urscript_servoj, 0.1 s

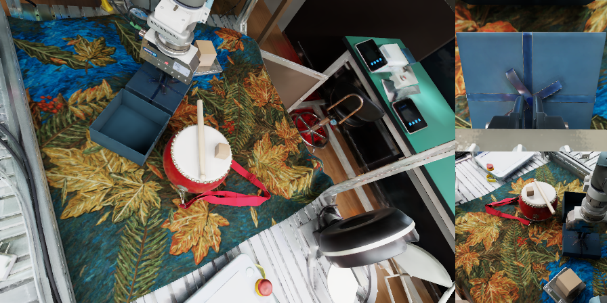R joints -29 -111 131 -110 -90 16, 328 -55 58, 0 0 -100, -71 -71 0, 9. Camera 772 -317 668, -24 50 -83, 38 84 40
servoj([-0.5071, -1.9354, 2.2823, -1.9180, -1.5750, 0.2855])
rq_move(234)

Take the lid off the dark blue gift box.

servoj([-0.5088, -1.9248, 2.2985, -1.9458, -1.5750, 0.2846])
rq_move(255)
